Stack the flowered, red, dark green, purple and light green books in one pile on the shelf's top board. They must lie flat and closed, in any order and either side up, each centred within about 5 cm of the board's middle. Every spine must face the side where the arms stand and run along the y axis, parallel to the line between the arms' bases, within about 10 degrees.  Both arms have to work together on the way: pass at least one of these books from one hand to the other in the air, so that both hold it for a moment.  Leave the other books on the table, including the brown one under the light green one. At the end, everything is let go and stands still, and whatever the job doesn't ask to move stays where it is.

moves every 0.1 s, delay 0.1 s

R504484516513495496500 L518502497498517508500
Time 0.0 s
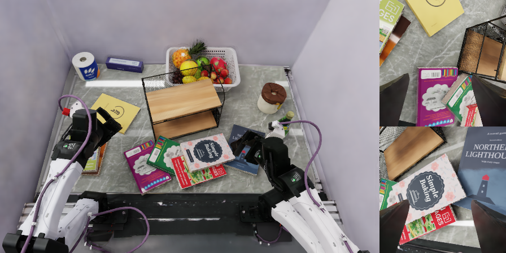C559 R555701351479552583587548492089 L430695362493567574577456546090

R508468531526490491500 L536504494496534517500
R517463539532491487500 L550504491495546523500
R520462539533492484500 L553501490496550525500
R516471528525494486500 L547495491498549525500
R512479519518496489500 L543494492500549525500
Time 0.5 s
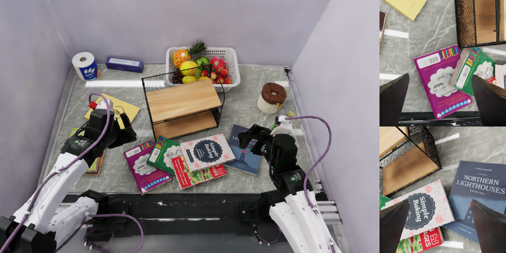C559 R562696359483539591591541500089 L443698360509572569594471517090

R505487511511497494500 L540492492501549525500
R502494506506498497500 L539494492501550526500
R499497504504498498500 L537494493502550526500
R499497503503499499500 L536494493503550526500
R499497503503499499500 L534494495504551525500
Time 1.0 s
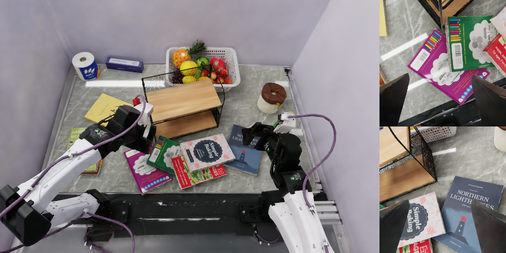C559 R565692363484529594594533506089 L462697356527579555588502453090

R499497503503499499500 L534494497504551525500
R500497503503499499500 L534495501504552525500
R499498503 L536496502504552525500
R499498502 L537498504504553524500
R499499502 L537499506504553523500
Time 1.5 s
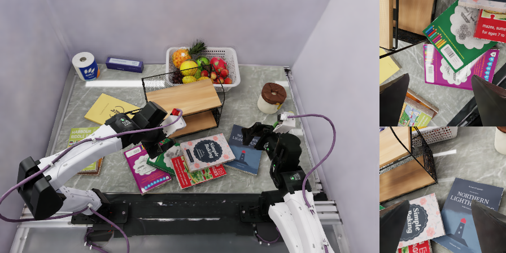C559 R565691364483527595594532508089 L477697356530587539542524412090

R500499501 L539502509504554522500
L540504511504555522500
L543508514503556521500
R500502500 L544512516502556520500
L545517519501556518500
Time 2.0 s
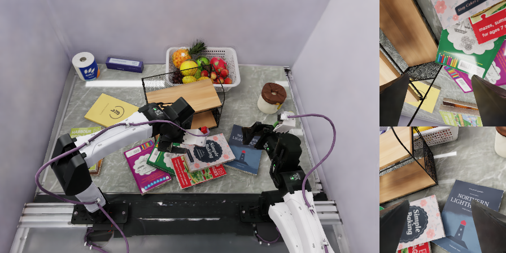C559 R565690364483526595594532508089 L493700361526594524476530408090

L544521521501556517500
L542525521500554515500
L540528520500552514500
L535528518499547511500
L531528518499542509500
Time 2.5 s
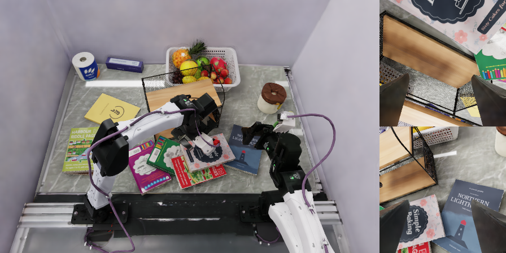C559 R565691364483526595594532508089 L510711372518598512424522439090

L522522513498530506500
L515515509498520504500
L506507503498511503500
L501501500498506502500
L498499498498503501500
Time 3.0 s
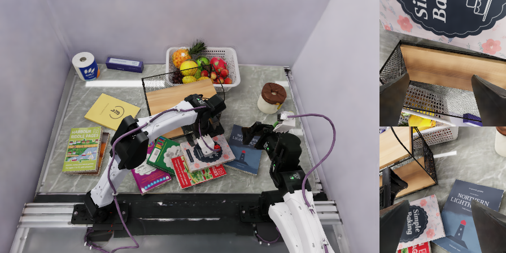C559 R565691364483526595594532508089 L518719377516598508408517464090

L497500497497502501500
L497500497497502501500
L496500497497501501500
L497500498
L497501499
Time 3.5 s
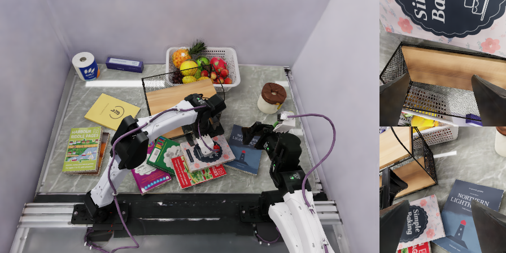C559 R565691364483526595594532508089 L518718376515599506407517466090

L498501500
hold
hold
hold
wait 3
R500500499500500500462 L502505502501500500460
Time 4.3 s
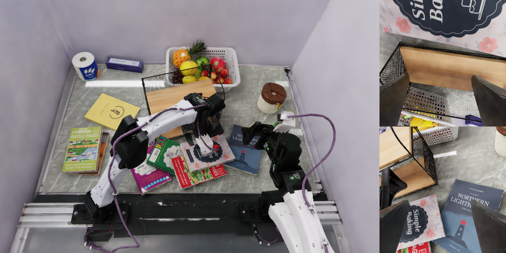C559 R565691364483526595594532508089 L518718376515599505407516466090

R500500499500500500462 L504510504502500499460
R500500500500500500473 L504516504501500499460
L504520504502500499460
L503522503501500499460
L503522503501500499468
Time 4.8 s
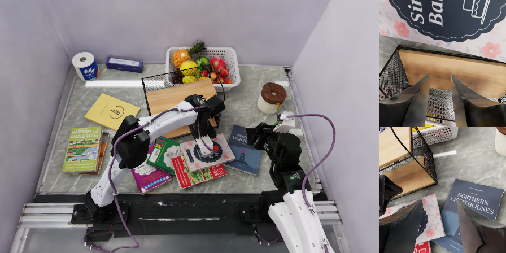C559 R565691364483527595594532508052 L518721377515599505407516466032

L503521504502500499489
L503521504
L503519500
L504516496501499499500
L506511490
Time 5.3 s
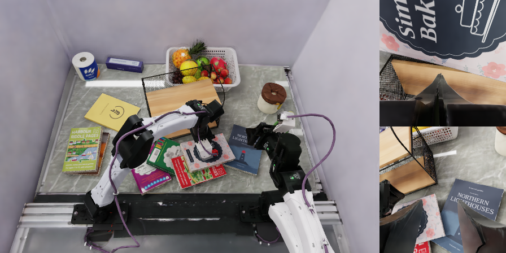C559 R565691364483527595594532508052 L518729376514599504407515466000

L509507484
L511505478
L514501473
L515497468
L515495465
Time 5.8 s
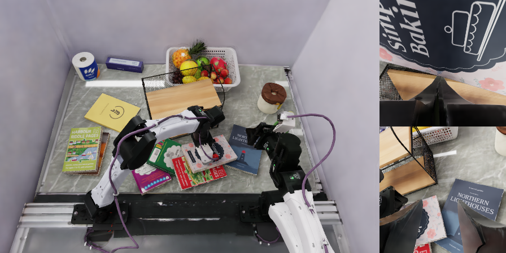C559 R565691364483527595594532508052 L519733373513599505407514465000

L515492464
L516490465501499497500
L517490464500499496500
L518490463500499496500
L518491462500500496500
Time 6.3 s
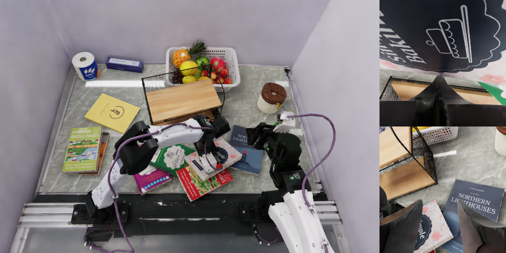C559 R565691364483527595594532508052 L521734365511599506407512465000

L518492462499500496500
L518492463499501495500
L517492464499501495500
L514492469499502496500
L511492473499502496500
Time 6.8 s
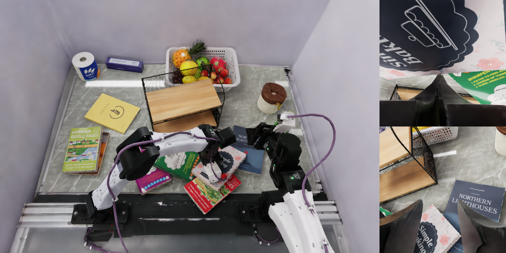C559 R565691364483527595594532508052 L524734355510599506407512465000

R501501499499501500500 L506486483498502497500
R502503499 L500481493
R504513494492504499500 L498464496498499494500
R505522490486507499500 L499448499498499490500
R500536479475507495500 L494425497499497480500
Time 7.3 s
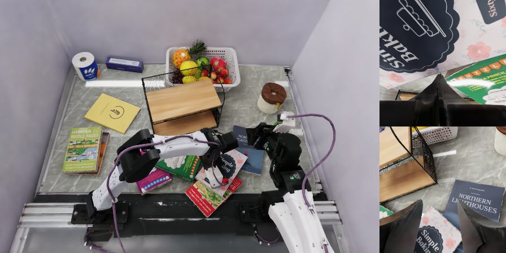C559 R566692364484529594595531507052 L525733351510599504406511467000

R494544469467506492500 L488409497500495471500
R486546457462501483500 L473404491501494464500
R486547448461499476500 L466407485501494460500
R489542444466493466500 L463415480502495456500
R495535444472489459500 L463419479503496454500
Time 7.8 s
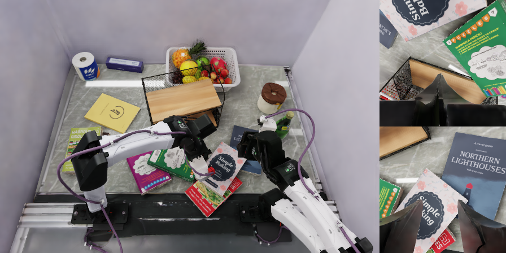C559 R556707352485564576598518504052 L513704348540592504416538461000

R500523450483484455500 L463422478506498453500
R502512456492480455500 L463422478508499452500
R502503464502476456500 L465427479511499454500
R501497470508473458500 L466433479513500457500
R499492476514472461500 L470443482514500463500
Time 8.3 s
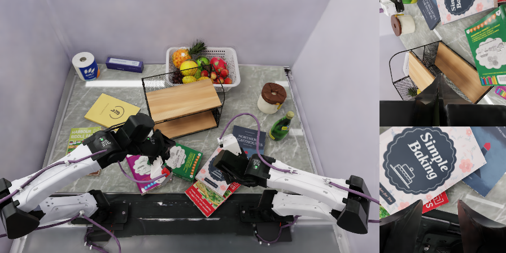C559 R547717333499582557588473540052 L492677339579559514449578463000

R497489480519470463500 L473451485514499468500
R496488483523470465500 L481464491512499476500
R494485485526469468500 L487473495509499482500
R494485488527471470500 L496483499505499489500
R493484491528473473500 L500490501503499493500
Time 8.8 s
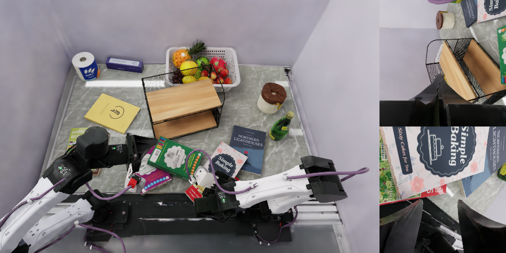C559 R541720321504571570542435563052 L481664335592530524476594475000

R494483494527476477500 L502491501502500494500
R494483496526479480500 L503492501502500495500
R496483499521484485500 L503492501502500495500
R497483501517488489500 L502491501502499495500
R499482504513492493500 L502492501502499495500
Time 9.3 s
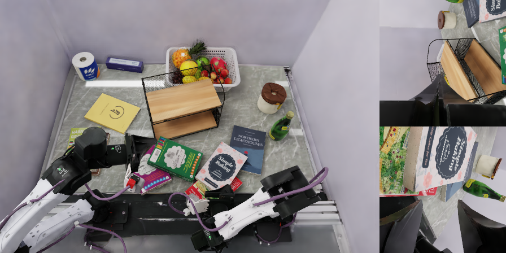C559 R538722315500555583507417555052 L480664334593529524477594475000

R500482505510494496500 L502492501502500495500
R500482505509495496500 L502493502502499496500
R501482505509496496500 L501494502502500497500
R501482505509496496500 L501496501
R501482505509496496500
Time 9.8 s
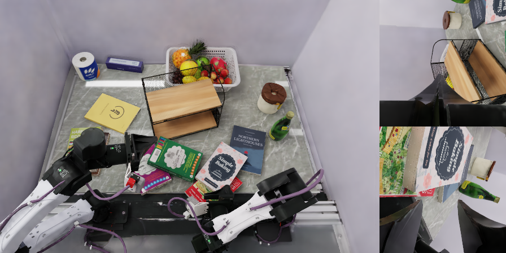C559 R537721315498552585503415552052 L481662335594524525482595476000

R501484505508497497500
R503487505506498497500 L500502499
R504491504504499497500 L500502499
R504494502502500497500 L500502499
R503497501
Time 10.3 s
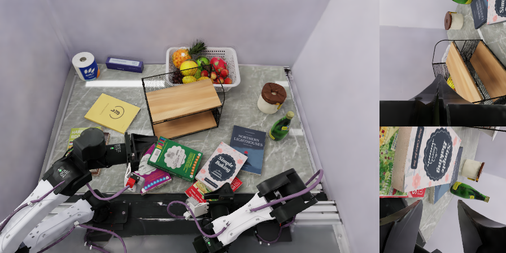C559 R537718316496546589501411546052 L481661335594523525482596477000

hold
hold
R500502499
R500502499
R500502499
R500502499
R500502499
R500502499
R500502499
R500502499
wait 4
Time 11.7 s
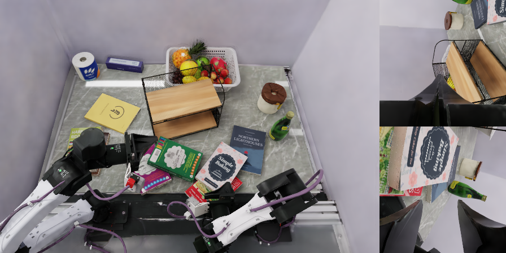C559 R537717316496545589499411545052 L481661335594523525483596477000

hold
hold
hold
hold
R511504506487510501460 L505523507490490506540
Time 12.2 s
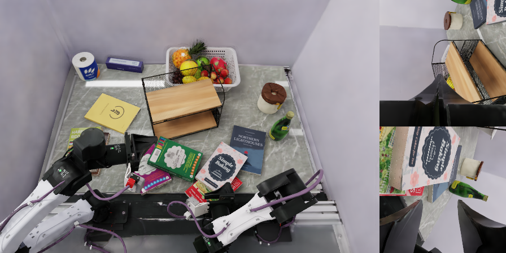C559 R537717316497546589499411546052 L481661335594523525482596477000

R523509511474521503460 L510546513479480511540
R525511516464528509460 L518564513475474516540
R524511517460528512486 L519573516475469518514
R510513514460520515494 L516571516483465517510
R497515513459514518500 L513562515491463514500
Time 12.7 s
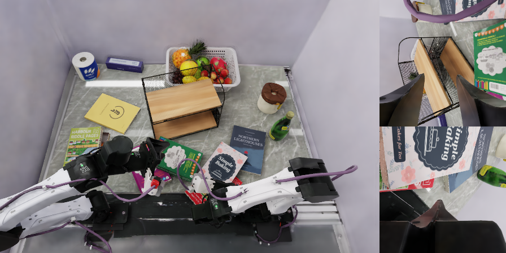C559 R544718322512572568529432567000 L489682334583548529469583453049

R479513519461504522500 L513552510500463510500
R465509525463496527500 L513544508506463506500
R448503537469483533500 L510536505513466502500
R435496547476474539500 L507532503516469500500
R429493558485464542500 L503524501519474498500
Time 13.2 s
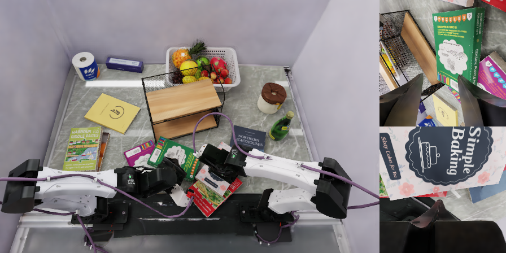C559 R541721333497596528555478581000 L494710332554567550464573442051

R428493562493457544500 L502519499520478496500
R432494561501454544500 L502511499516484496500
R435492559507453544500 L501507498513489496500
R441492551511455543500 L502499501508492495500
R445492545514457541500 L502496501505495495500
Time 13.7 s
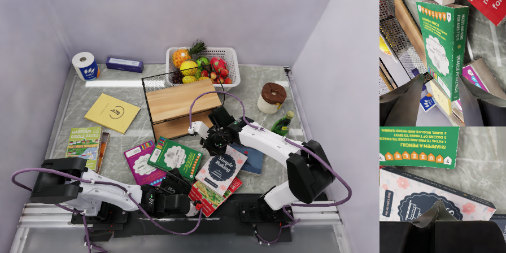C559 R524723355452587505525508597000 L494721329541561568466579450051

R454493535514463537500 L502494502504496495500
R461494529514469534500 L502494502503497496500
R471494522511478526500 L501494502503497496500
R479494517508486519500 L501495502503497496500
R485492512506491514500 L501495502503497496500
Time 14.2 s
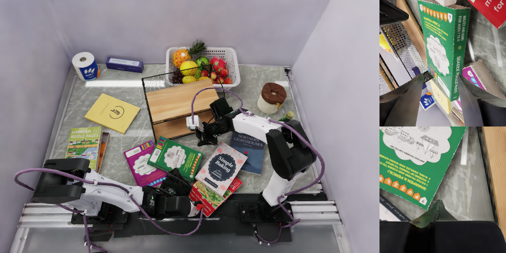C559 R513727365428569490489503599000 L494721329540559570468581450051

R488490510505494511500 L501496501503498497500
R491490508504496509500 L501497500502498498500
R492491507503497508500
R493492506503497507500
R493493506502497507500
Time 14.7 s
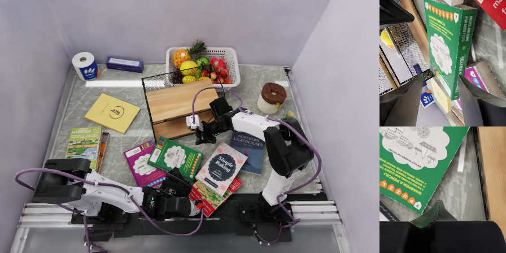C559 R512727366425565488485500599000 L495720330541556572471583452051

R494493506502498506500
R495495504501499505500
R497497501
hold
hold
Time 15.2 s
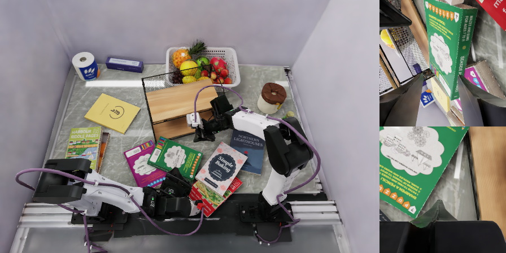C559 R510724368421561488483497598000 L494720330540556573472583452051

R502502498
R502502498
R502502498
R502502498
R502502498
R502502498
R502502498
R502502498
R502502499
R502502499
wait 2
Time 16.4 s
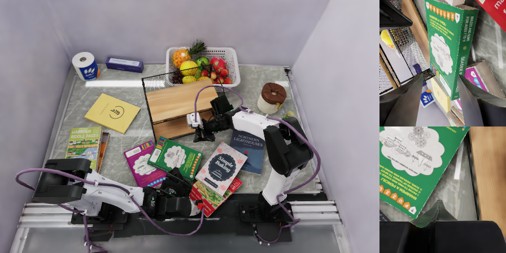C559 R510724368421560488483497598000 L495720330540556573472583452051

hold
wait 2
R500505502502500500500 L508512504500501498500
R499510504 L515524507501501495500
R500516505 L515533509501501496500
R500519506 L511535509501501496500
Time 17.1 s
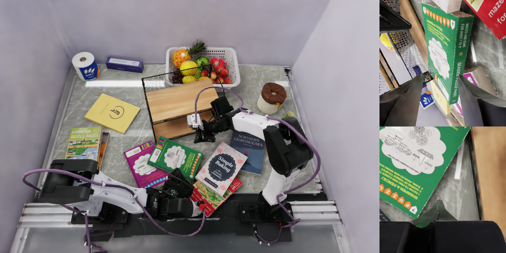C559 R510726368421560488483497598000 L497724330541556572471583452051

R500522506 L507525512501501497500
R501523505 L508516514500501497500
R499520505 L508509518
R499519505 L508505521500500498500
R498515502 L506503518
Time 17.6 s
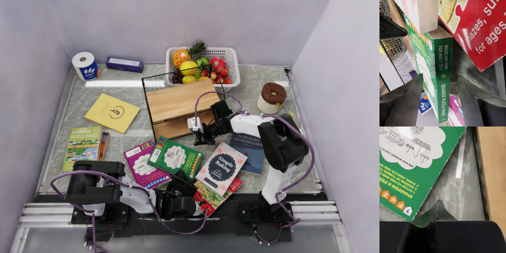C559 R511733368421560488483498599000 L499733334540556572470583453051

R497512500502500500500 L505502514500499498500
R495508495 L505499509
R494505492 L504497507501499497500
R493504489 L503494506
R491500488 L503491507502500498500
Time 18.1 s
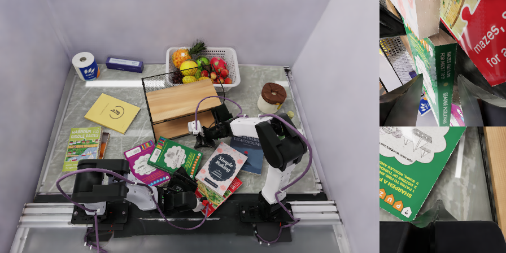C559 R511737367421561489484497599000 L500735337539556573469582453051

R490496492 L504485508504500497500
R490492496503500502500 L505480509506500496500
R490491495503500502500 L506477510507500495500
R488492492503500502500 L507473512508499493500
R487493486 L506474512507499492500
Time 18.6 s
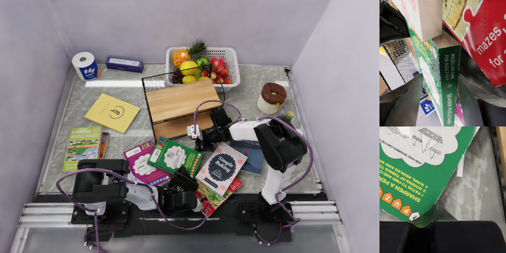C559 R511739363422562490485498599000 L501734337540555573466583455051

R485493480 L506475513507498491500
R485493476 L504477512506497491500
R486494476499497502500 L503479511505497492500
R489494481498497502500 L501481510504497492500
R492494485498496501500 L501482510504497493500
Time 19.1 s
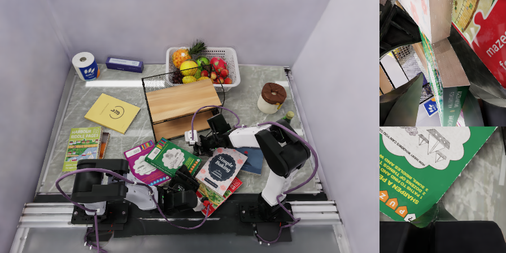C559 R509739358422562491485497599000 L502732338542553574466584458052

R497491493497496501500 L501482510503496492500
R501488499496496500500 L500483510503496493500
R501479503496496500500 L500483509503496493500
R500473509498497502500 L500485508503497493500
R499471509499498503500 L500490505502498496500
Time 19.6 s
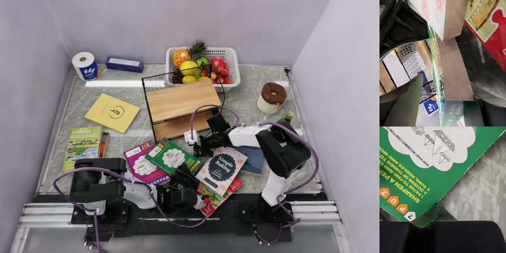C559 R510738357424564487484501599000 L502729339542551575471586459052

R499473507500498503500 L499498502
R496474506501498503500 L498502500
R494476506502497504500 L497502500
R493477506503498504500 L498502500
R493478506504498505500 L498502500
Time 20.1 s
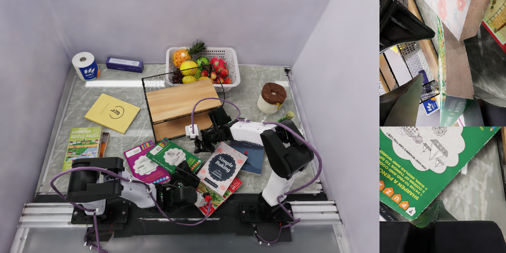C559 R510733359424564487484502599000 L503727340543548576474588459052

R492477507504498505500 L498502500
R491476509505498505500 L498502500
R491478508504498505500 L498502500
R492481507504498504500 L498502500
R493484505503498504500 L498502500
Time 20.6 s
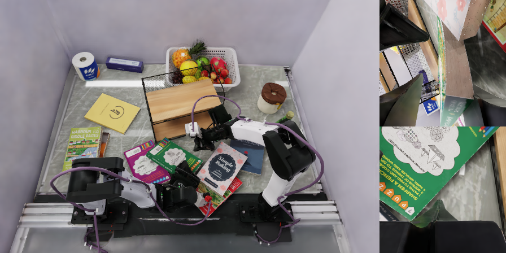C559 R510730360424563488484500599000 L503727340543548576474588459052

R494485504503498504500 L498502500
R494485505503498504500 L498502500
R494485505503498504500 L498502500
R494486505503499504500 L499502500
R496490503502499503500
R498496500
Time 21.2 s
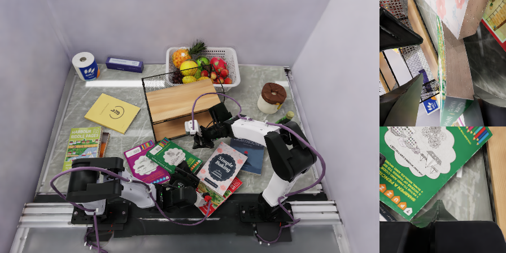C559 R509727362422562488483497599000 L502727340543548577474588460052

hold
hold
hold
L499501499500500500460
L499501499500500500460
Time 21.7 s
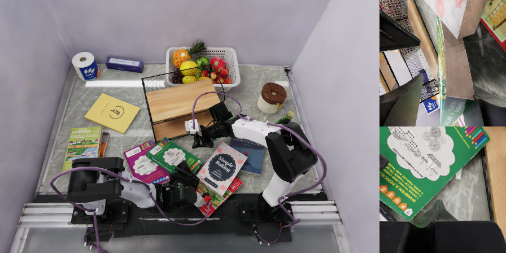C559 R508726361421561488483497598000 L502727340542548577473587460046

R501502500 L498500498501500500460
R501502500 L498498498501499499479
R507502502502501496500 L496491495504499499479
R513503504503503494500 L495484492507499498479
R533498507508507487500 L493475487511499496490
